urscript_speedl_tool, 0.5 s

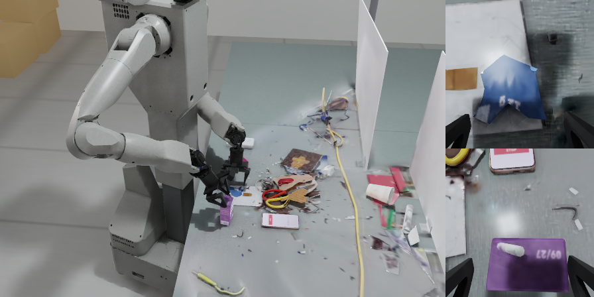R 11 1202 1402, 57 81 -10, -18 0 -98, 81. L 54 1270 1590, -5 95 -30, -99 0 16, 79. Base. Head 0 57. Camera 1310, 0 56 83, 100 0 0

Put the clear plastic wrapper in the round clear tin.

speedl(in_tool([0.029, 0.005, -0.123, -0.01, 0.00, -0.01]), a=5) # right
rq_move(25) # right
speedl(in_tool([-0.035, -0.116, -0.073, 0.04, 0.03, -0.12]), a=5) # left
rq_move(31) # left
set_base([0.000, 0.000, 0.000])
set_head([0.00, 0.00])
